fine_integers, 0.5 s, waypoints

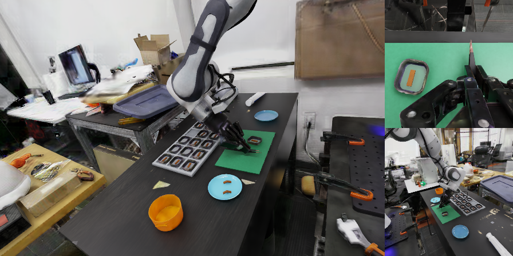R 432 -2 34, -67 0 -74, -1 100 0, 10. Camera 225 530 450, 54 -70 -47, -84 -50 -22
43210,-179,3355,102,-24039,12,1012

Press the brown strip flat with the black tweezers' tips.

43250,-296,2668,93,-24031,21,0
